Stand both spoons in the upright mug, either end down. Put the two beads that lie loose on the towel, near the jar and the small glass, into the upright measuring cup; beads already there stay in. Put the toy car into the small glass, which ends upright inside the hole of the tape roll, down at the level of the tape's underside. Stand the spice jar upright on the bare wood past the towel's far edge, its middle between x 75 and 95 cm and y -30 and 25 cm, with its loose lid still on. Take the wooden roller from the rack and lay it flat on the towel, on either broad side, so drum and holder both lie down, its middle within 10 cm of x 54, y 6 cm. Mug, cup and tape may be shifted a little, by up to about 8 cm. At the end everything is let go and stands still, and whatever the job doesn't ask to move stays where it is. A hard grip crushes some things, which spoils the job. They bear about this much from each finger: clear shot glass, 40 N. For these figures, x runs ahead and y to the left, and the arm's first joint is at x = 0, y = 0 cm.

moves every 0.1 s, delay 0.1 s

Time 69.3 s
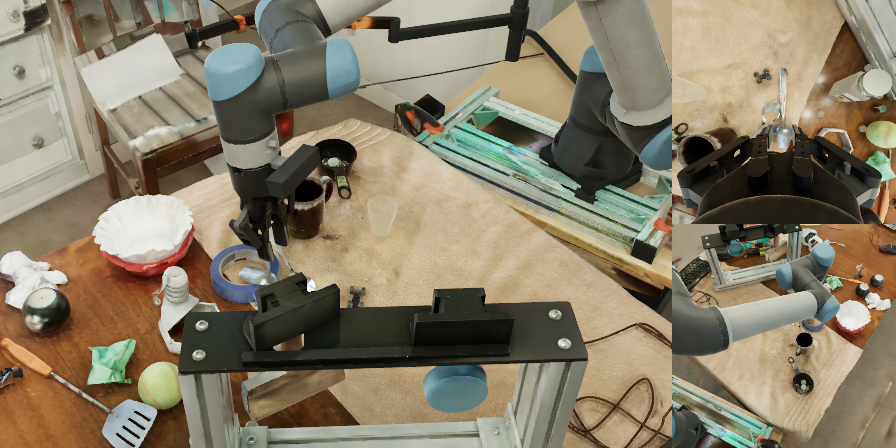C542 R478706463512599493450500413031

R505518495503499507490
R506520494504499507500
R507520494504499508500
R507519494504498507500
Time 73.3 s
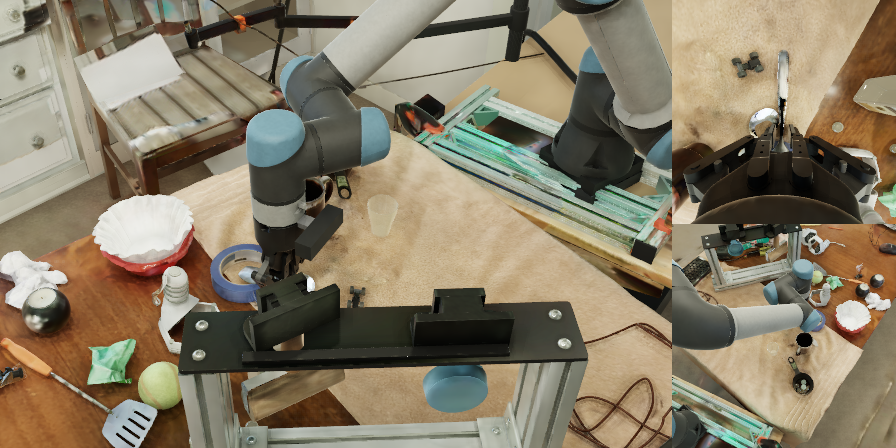C542 R481726461500600500452500412021

R499498501
R499498501
R499498501
R499498501
R499498501
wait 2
R499498500500500500479
R500498500500500500479
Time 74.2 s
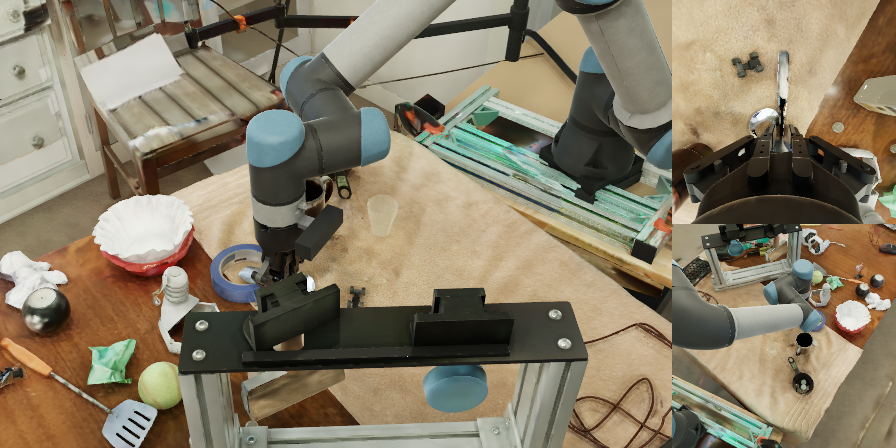C542 R481726461500600500452500412021

R500498500500500500479
hold
R499498500500500500490
R499498500500500500492
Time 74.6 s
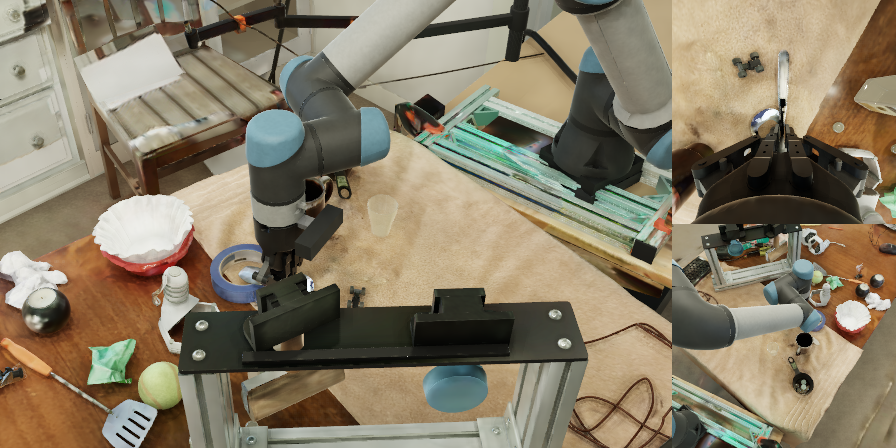C542 R481726461501600500452500412008

R499499500500500500492
R499499500500500501492
hold
hold
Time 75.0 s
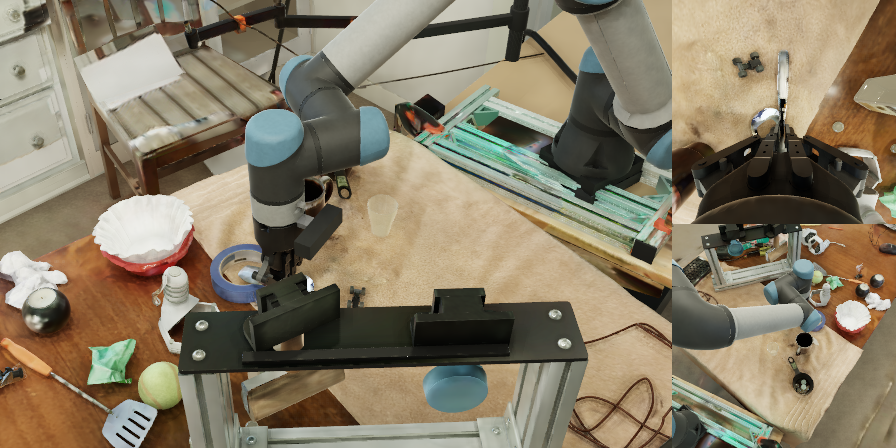C542 R481726461500600500452500412008

hold
hold
hold
hold
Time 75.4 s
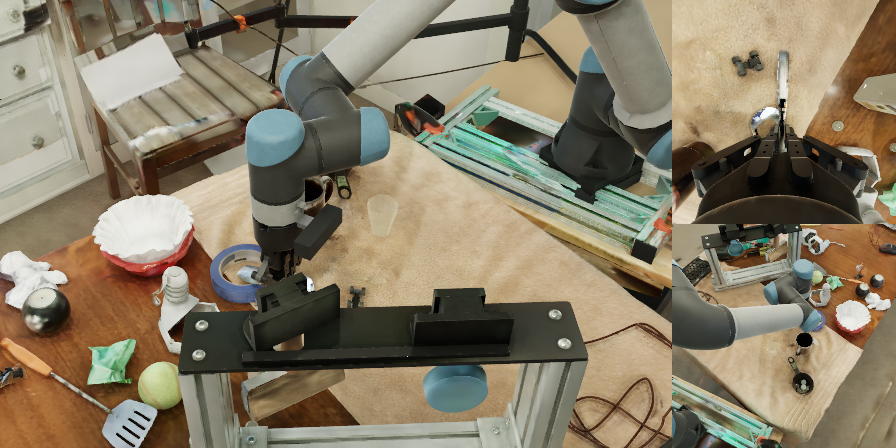C542 R481726461500600500452500412008

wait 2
R501494499
R501488499
R501482499
R500478499
R500478499
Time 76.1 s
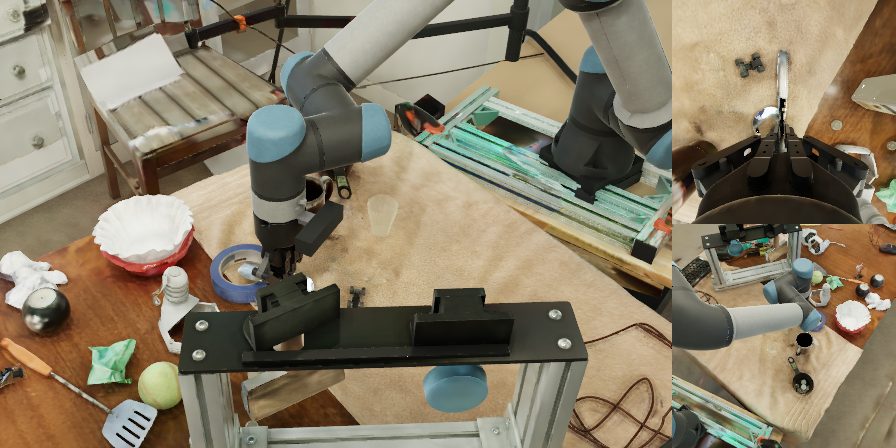C542 R481724461500600500452500412008

R500483499
R500488499
R500493499
R499496499
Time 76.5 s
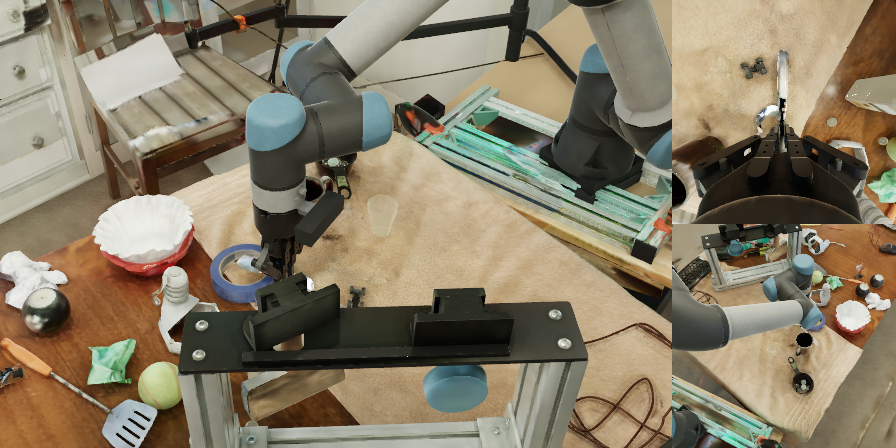C542 R481720461500600500452500412008

R499497499
hold
hold
hold
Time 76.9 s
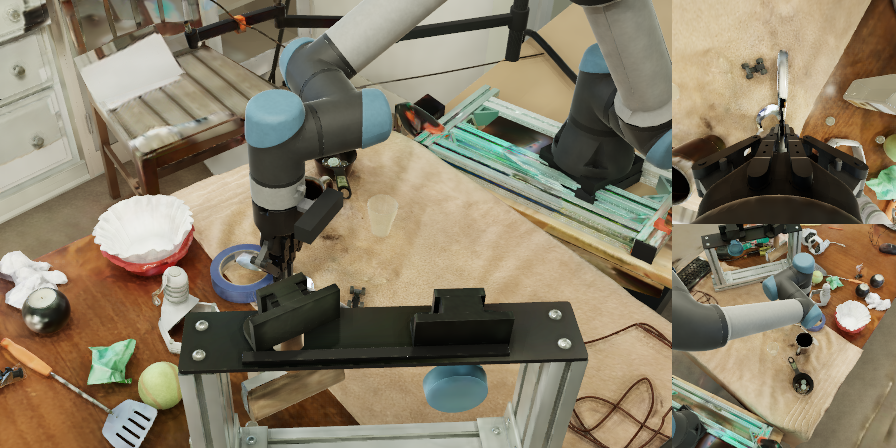C542 R481719461500600500452500412008

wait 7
R501501503501502499492
R501497511504506500492
R501492523508512500492
R502484538514519502492
R502474553519526503492
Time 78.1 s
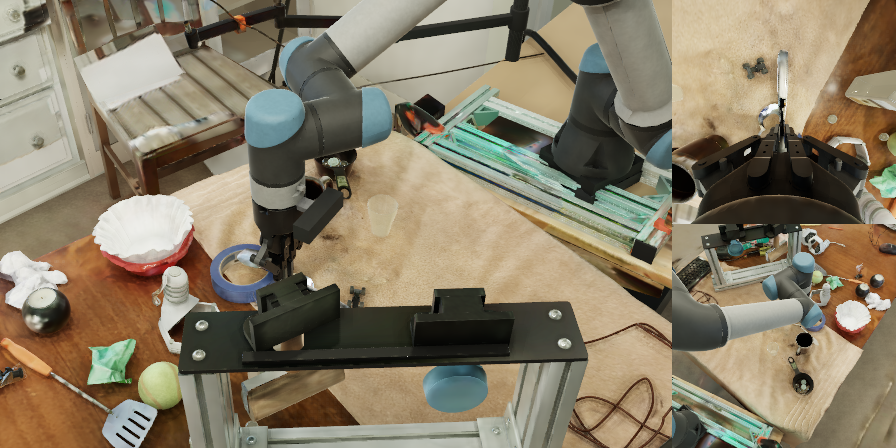C542 R481718463500600503448502414008

R503465567524532506492
R504455579528536509492
R505446586531539512492
R507438591533540516492
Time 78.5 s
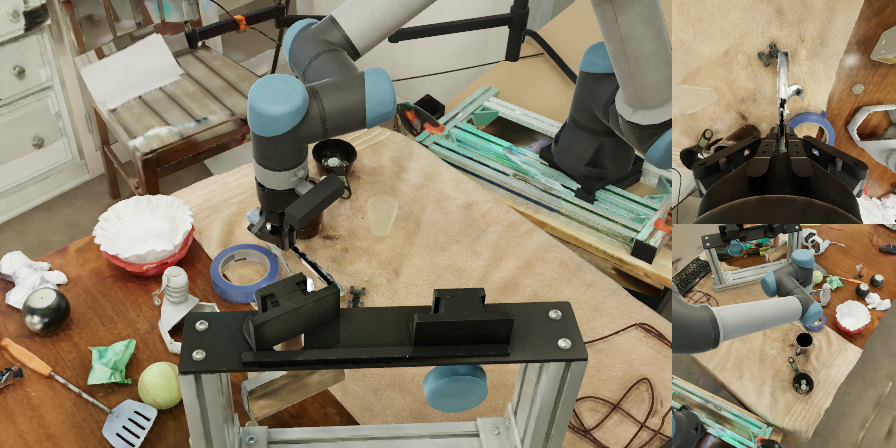C542 R482710479499597524426516434008

R508432591533540519492
R508428588533538521492
R508427583531534523492
R508429575529530523492
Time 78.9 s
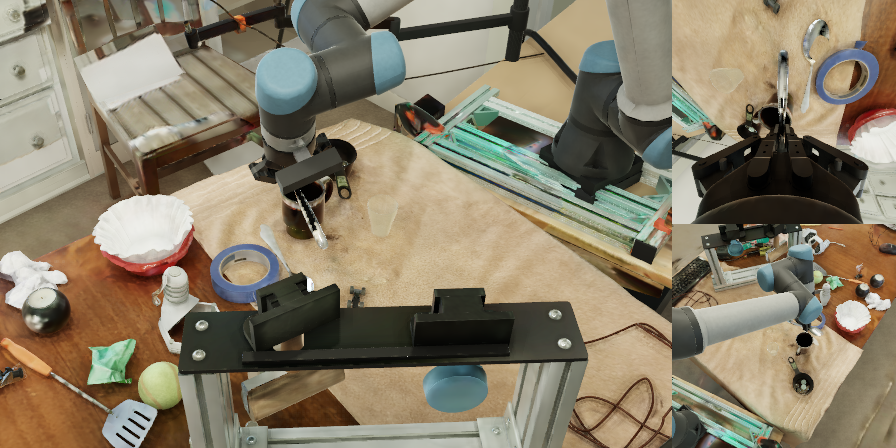C542 R483696498497588548409517462008

R507435564525525522492
R506445552521519519492
R505458538515514514492
R503472525510509510492
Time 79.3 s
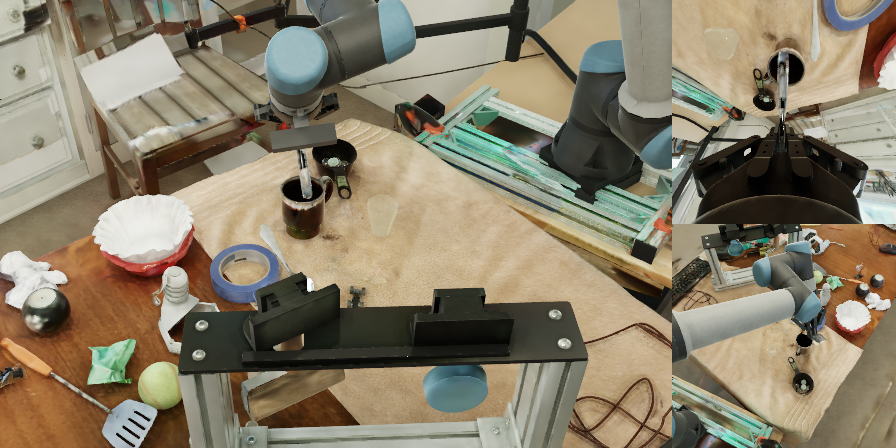C542 R485679514495573568401504488008

R502483516506505506492
R501491510503503503492
R501495506
R501497505
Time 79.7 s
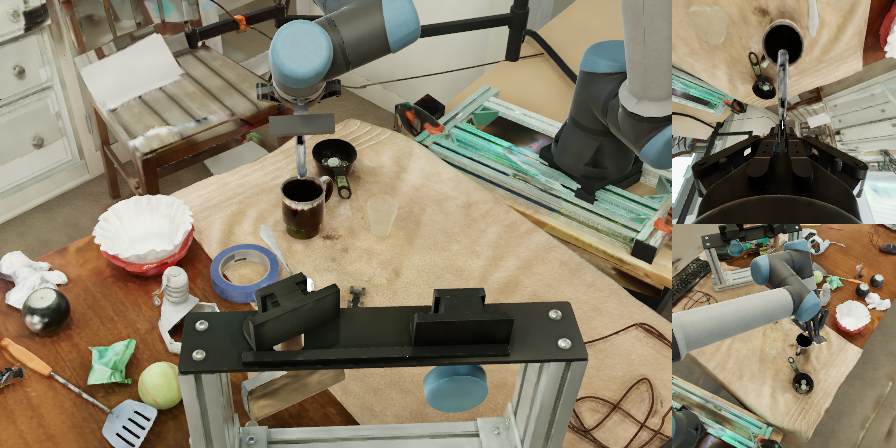C542 R486676517494570571400500491008

R501498504
R500498503
R500499502
hold
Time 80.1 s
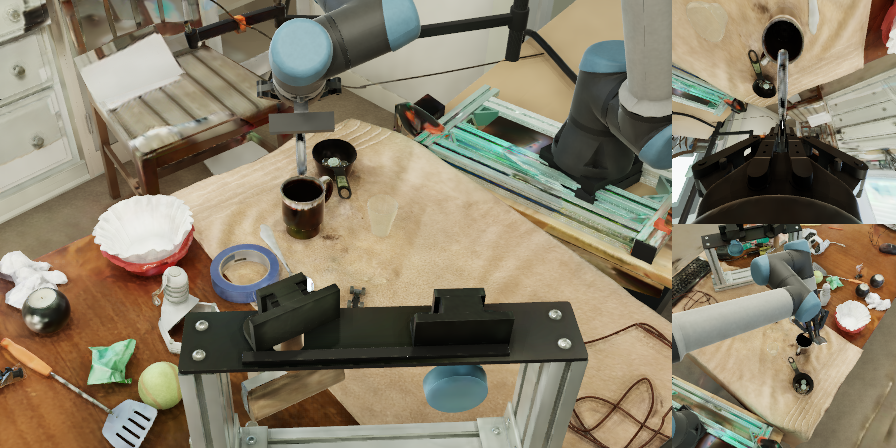C542 R486675518494569572400500492008

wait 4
R499506498
R498511496
R498517494
R499522492503499500492
